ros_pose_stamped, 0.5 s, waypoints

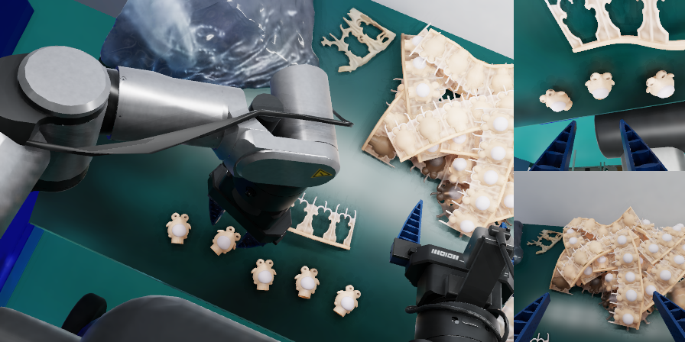R 345 -215 188, 82 13 -56, 15 -99 -1, 101. L 222 50 81, -41 17 -90, -32 -95 -3, 42. Camera 169 -17 1073, 15 7 -99, 41 -91 0
right_pose: {position: {x: 0.3450, y: -0.2152, z: 0.1879}, orientation: {x: -0.881, y: -0.063, z: -0.466, w: 0.038}}
right_gripper: {position: 0.1010}
left_pose: {position: {x: 0.2223, y: 0.0502, z: 0.0813}, orientation: {x: -0.962, y: 0.155, z: 0.219, w: 0.051}}
left_gripper: {position: 0.0416}

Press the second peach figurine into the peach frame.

left_pose: {position: {x: 0.2043, y: 0.0545, z: 0.0548}, orientation: {x: -0.980, y: 0.197, z: -0.010, w: 0.006}}
left_gripper: {position: 0.0403}
